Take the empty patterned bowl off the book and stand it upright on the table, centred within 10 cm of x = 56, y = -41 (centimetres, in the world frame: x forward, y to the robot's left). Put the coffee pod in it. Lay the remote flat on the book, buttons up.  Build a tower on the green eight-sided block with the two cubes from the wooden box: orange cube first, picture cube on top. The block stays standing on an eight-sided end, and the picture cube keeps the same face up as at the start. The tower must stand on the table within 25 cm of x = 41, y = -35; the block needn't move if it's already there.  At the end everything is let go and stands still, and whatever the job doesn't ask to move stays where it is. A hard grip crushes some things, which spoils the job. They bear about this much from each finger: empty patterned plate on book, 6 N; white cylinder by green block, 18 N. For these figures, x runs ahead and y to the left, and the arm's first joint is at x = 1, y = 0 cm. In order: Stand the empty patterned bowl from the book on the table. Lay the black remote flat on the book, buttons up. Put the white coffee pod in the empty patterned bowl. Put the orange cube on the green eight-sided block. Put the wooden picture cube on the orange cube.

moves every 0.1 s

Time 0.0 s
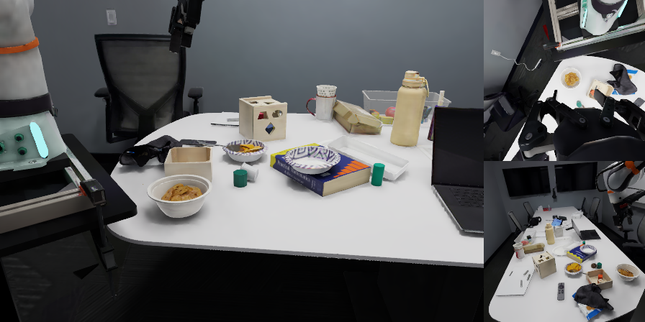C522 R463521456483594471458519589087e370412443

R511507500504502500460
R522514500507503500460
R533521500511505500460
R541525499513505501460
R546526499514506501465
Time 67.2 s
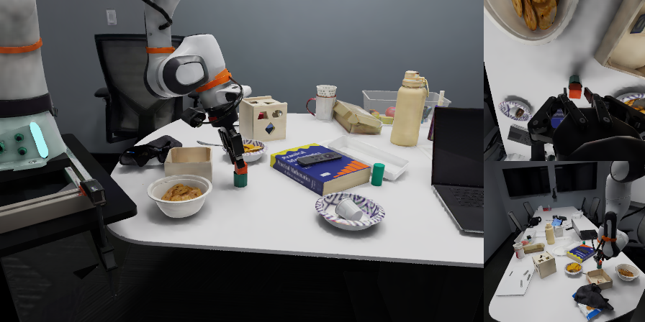C522 R496598479528596494470514594051e432441481

R494493498500500500507
R488486497
R484475498
R481464500500501501500
R470465506501503504500
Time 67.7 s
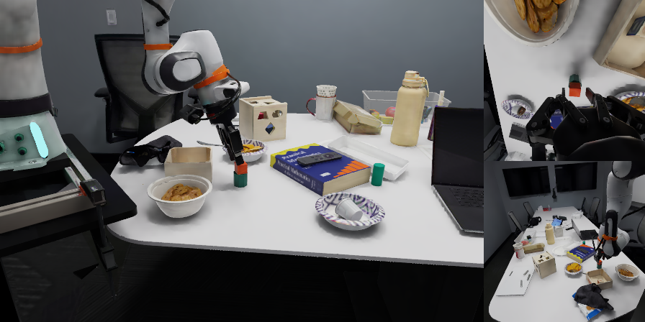C522 R495594479528596495470514595054e429438480

R459471512502505507500
R451480516502506510500
R448487519502507511500
R447492521502508511500
R448493521503509511500
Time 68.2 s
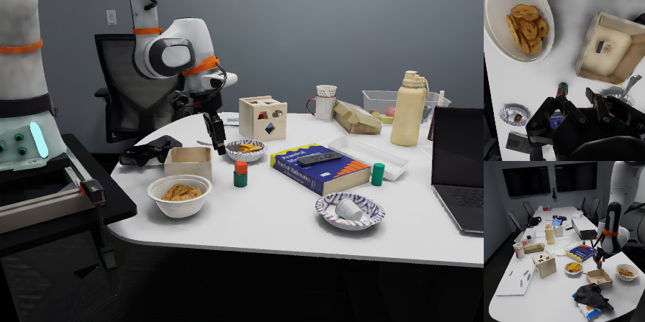C522 R482590486519598496474509596054e422431477

R449494521503509510500
R450494520503509510500
R463493511501508508500
R466492507501507507500
R468492505501507507500
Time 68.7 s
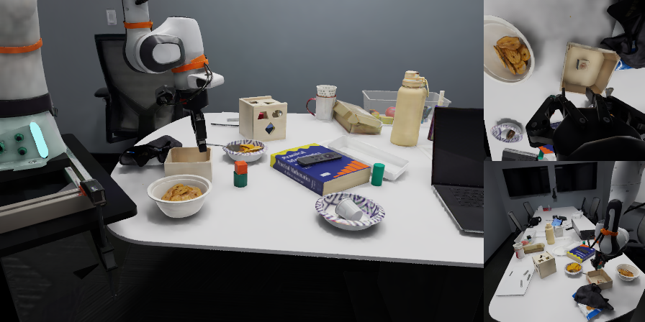C522 R469591494510600498479504598054e419428476

R467493505501507507500
R474493503500506505500
R477492502500505505500
R478493501500505505500
R478493501500505505500
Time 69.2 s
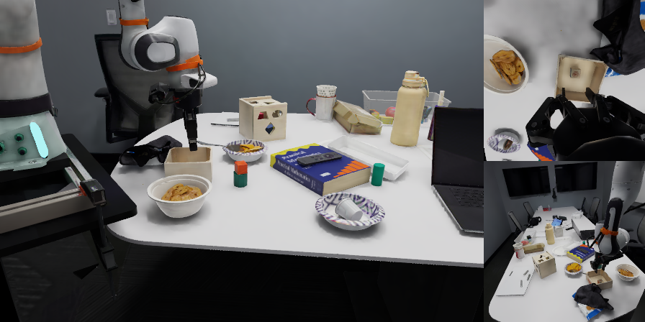C522 R463591497505600500482501598054e418427475

R480493500500505504500
R481493500500505504500
R481493500500505504500
R481493500499505504500
R483493499499504503500
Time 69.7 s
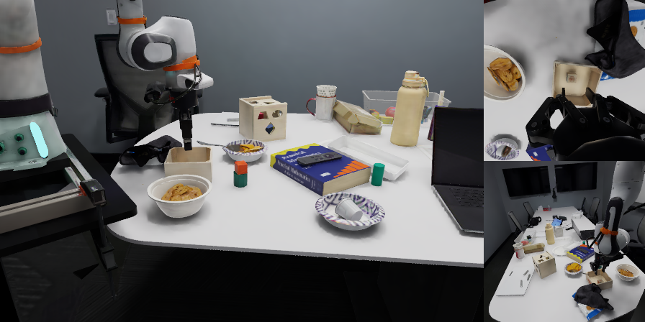C522 R459591499502600501485500599054e418426474

R485492498499504503500
R487492497499503502500
R489492496499503502500
R490493495499503502500
R491493496499503502500
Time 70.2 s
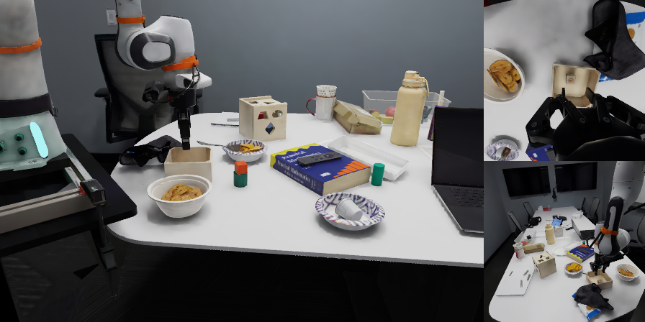C522 R458591499501600501485499599054e417426474

R491493496499503502500
R492493497499503501500
R495494498
R497497499
hold
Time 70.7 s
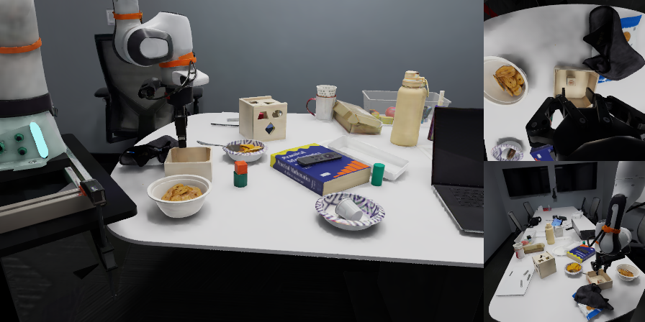C522 R456589498500600500488500599054e415424473

hold
R500502501
R501502500
R502502499
R502502499
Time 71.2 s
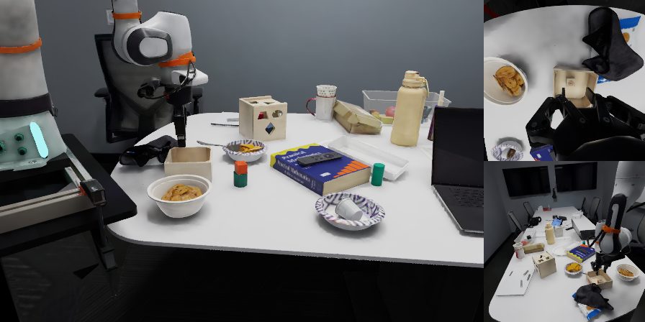C522 R455589498500600500488500599054e414424473

R502502499
R501502500
R501502500
R501502500
R501502500
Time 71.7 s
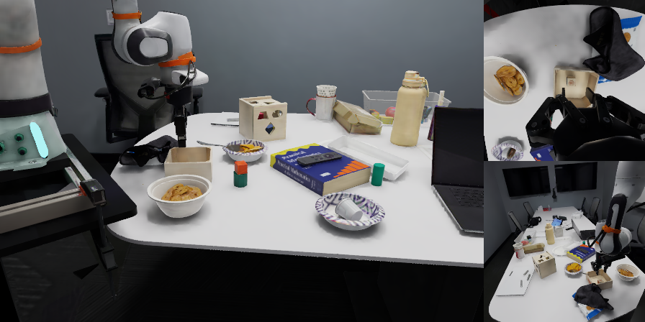C522 R455589498500600500488500599054e415424473

R503513501500501500500
R505524502500503500500
R506531502
R507534503
R506531503
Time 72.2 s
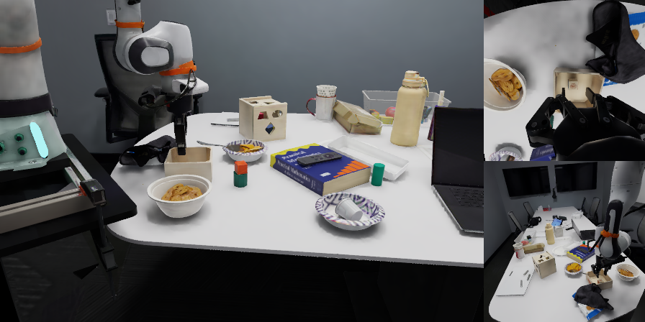C522 R455595497499600499490501599054e420429476

R506528504
R506524504
R506521505
R505519504
R503518504
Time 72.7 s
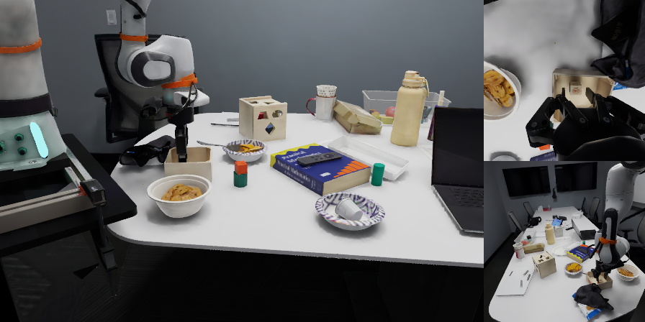C522 R455603497499600498490502599054e425435481

R503514503
R502511503
R503508504
R503505504
R503503505
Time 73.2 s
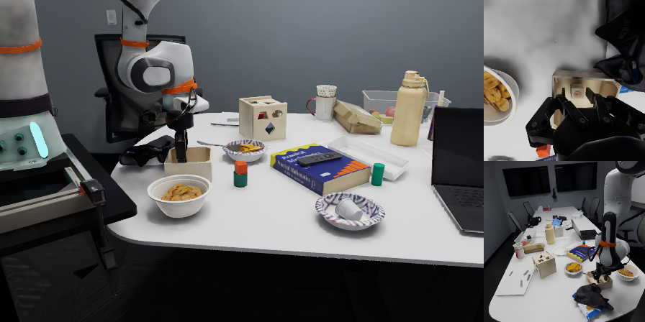C522 R455606497499600498490502599054e428438482

R503502505
R503502505502501499460
R503501505502501499460
R503501504502501500460
R502501502502501500460
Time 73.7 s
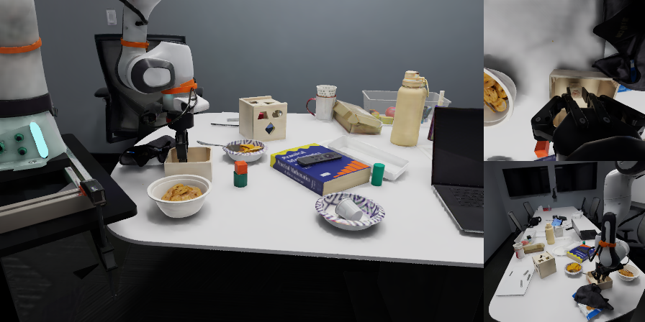C522 R455606498500600499490501600030e428438482

R502500500501501500468
R501500499500500500471
R495493496500499500471
R489486493500499500471
R489472493
R490459493
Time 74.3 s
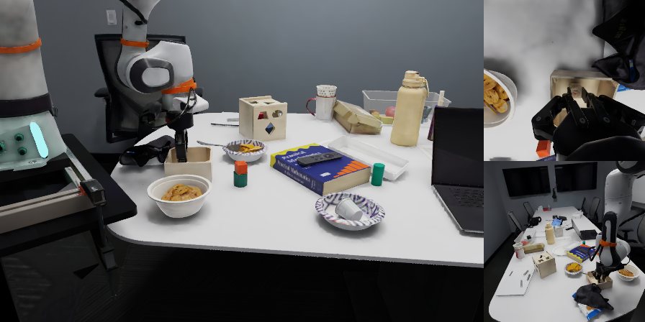C522 R455605497500600500491500600029e428437480

R494447496
R496440497
R495451496
R493465495
R490479493
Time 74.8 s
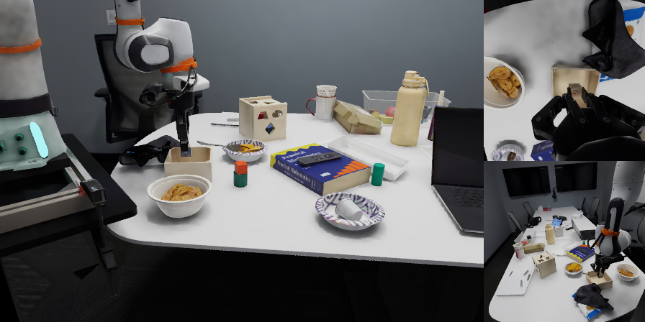C522 R457592499502600502491499600029e418427474

R489488492
R490493492
R492493493
R494492495
R497493497
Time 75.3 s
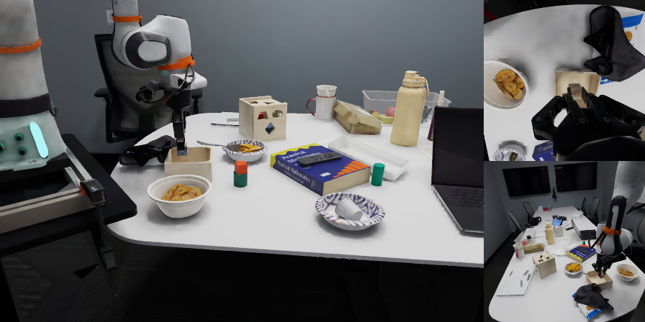C522 R454590497500600500491500600029e416425473

R498494499
R499497500
hold
hold
R501503500
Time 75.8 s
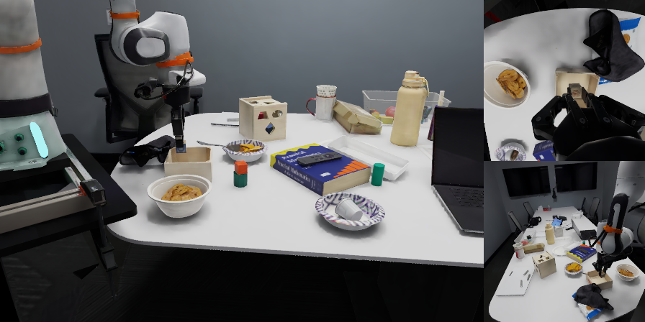C522 R454589497500600500490500600029e414424472

R501503500
R501503500
R501503500
R501503500
R501503500
R501503500
R501502501
R502502501
R503501501
R503500502
R503500502
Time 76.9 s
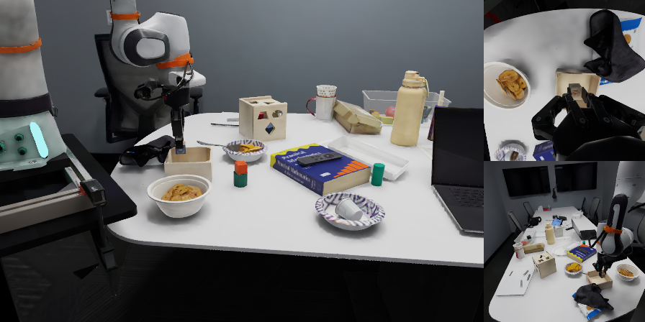C522 R454589497500600500490500600029e414424472

R502500501
hold
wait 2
R512498496500499500490
R524496491500497500490
R536495486500495500490
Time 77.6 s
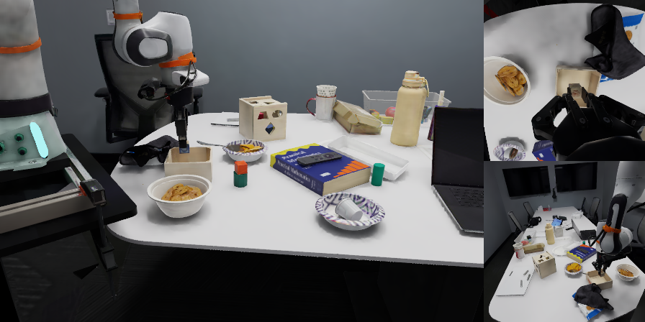C522 R458588496501600501489499599029e415424471

R541494481499495501490
R543494481499494501490
R542494483499493502490
R542495484499493502490
R541495486499493502490
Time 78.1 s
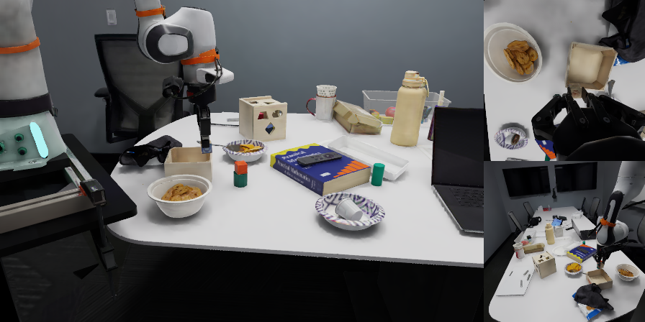C522 R474586489502600501483499599029e419425466

R541495487499493502490
R541496487499492502490
R541496487499492502490
R539496486499493502490
R528498490498494502490
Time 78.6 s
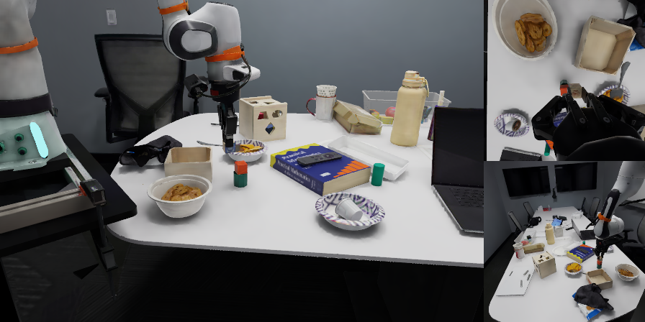C522 R490583483502600501476499597029e424427463

R524502491498495502490
R520505493498495503490
R519507493499495503490
R516506494499496502490
R508508495499497502490
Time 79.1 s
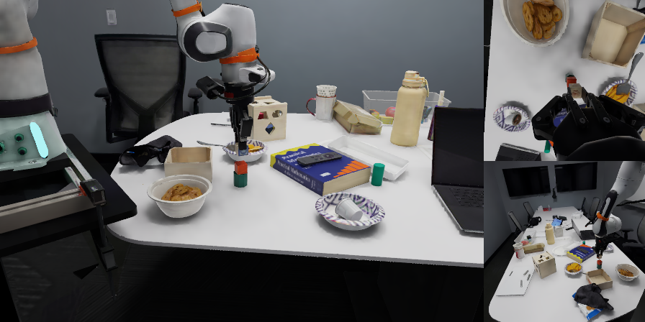C522 R498585480502600501472500596029e428430461

R500510498499498502490
R496510499499498502490
R495510500
R496509500
R497509500
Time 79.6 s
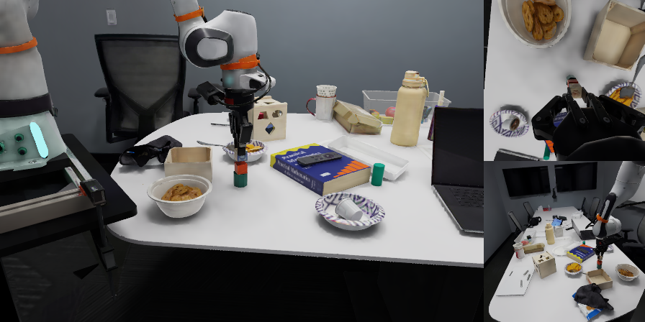C522 R497588479500600501472499596029e431432462

R498508500
R499505500
R500503500
hold
hold
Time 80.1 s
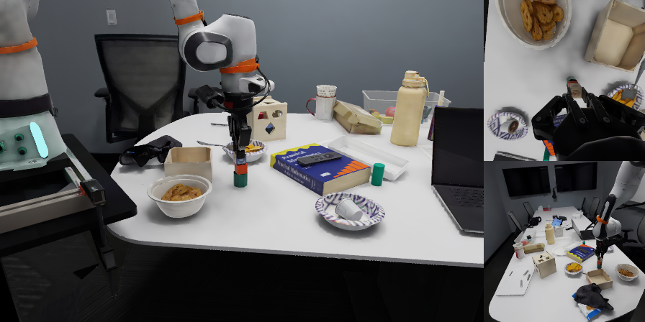C522 R496590479500600501472499596029e432433462

hold
R501499501499498500531
R500499501500499500531
R500499501500500500531
R499499500500501500523
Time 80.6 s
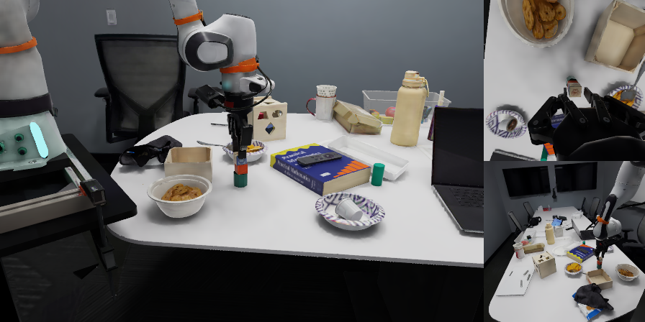C522 R497590479500600500469500595051e432433461

R494493498500501500514
R488488497
R487475497
R487464497
R488454497499501500527
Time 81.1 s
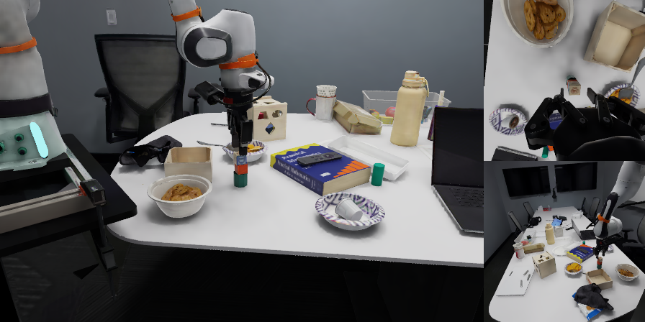C522 R497586479501600501470500595062e429431460

R487448497499501501527
R488447497499501501524
R488448498499501502515
R490450499500501502506
R492452500
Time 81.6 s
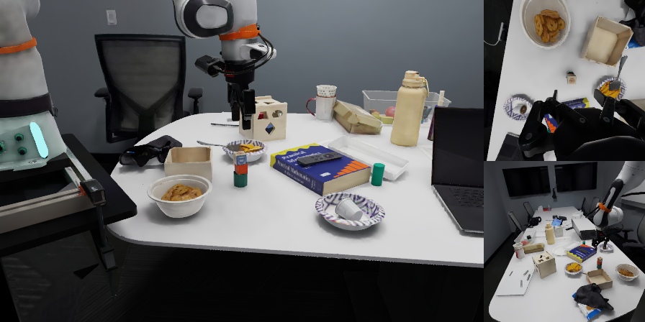C522 R498570479502600500470501595087e418423458

R491465500
R490478500
R489489500
R488495501
R490497501
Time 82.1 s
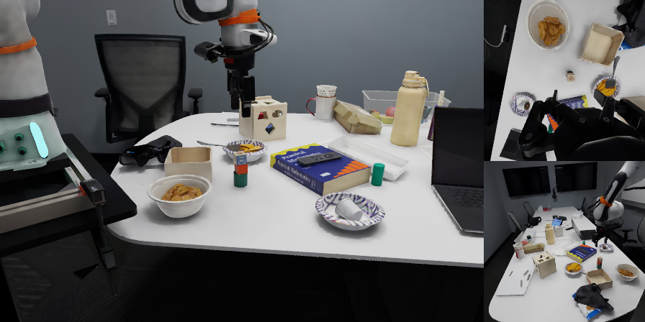C522 R497563479501600499470501595087e413420457

R493497501
R496497501
R499497501
R500498500
hold
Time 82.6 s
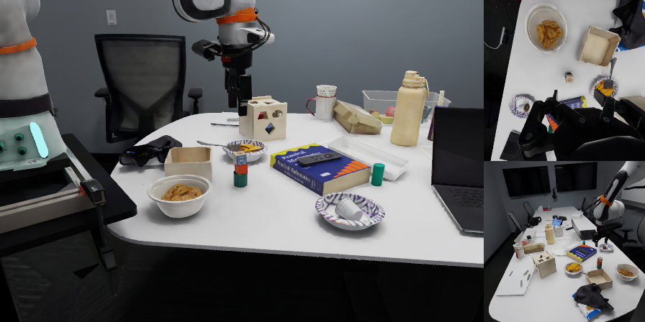C522 R495562479500600500471500596087e412419456

hold
hold
hold
hold
hold
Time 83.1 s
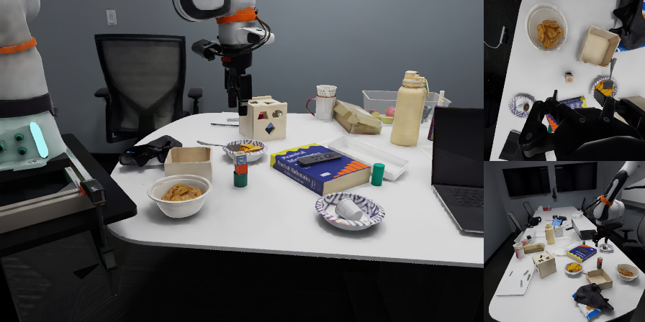C522 R495562479500600500470500596087e411419456

hold
hold
hold
hold
hold
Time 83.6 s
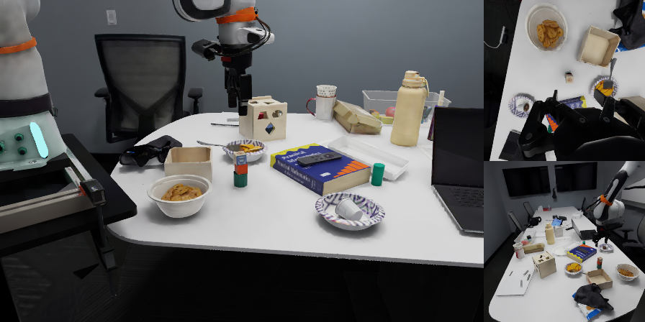C522 R495562479500600500470500596087e411419456

hold
hold
hold
hold
hold
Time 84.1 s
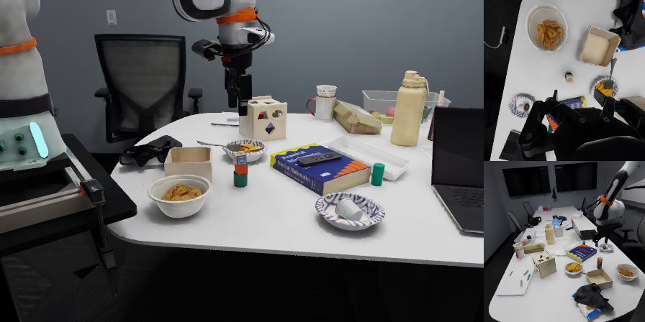C522 R495562479500600500471500596087e411419456

done
